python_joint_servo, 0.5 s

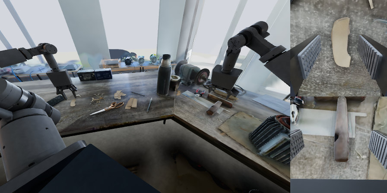R joints -1 83 54 -60 37 110 68, 669 -118 137, 47 -18 -86, -36 -93 0, 81. L joints -19 -25 13 -101 -102 96 -53, 297 777 45, 0 0 -100, 79 -62 0, 50. Torso joints 103. Base. Head 29 36. Camera 48 27 460, 72 39 -58, 48 -88 0
right.servo_j([-0.012, 1.455, 0.934, -1.049, 0.638, 1.912, 1.189])
right.gripper.move(0.081)
left.servo_j([-0.332, -0.443, 0.220, -1.756, -1.782, 1.680, -0.930])
left.gripper.move(0.050)
torso.move(0.103)
base.move(0.000, 0.000, 0.000)
head.move(0.503, 0.620)

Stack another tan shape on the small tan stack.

left.servo_j([-0.335, -0.425, 0.189, -1.739, -1.791, 1.707, -0.930])
head.move(0.501, 0.618)
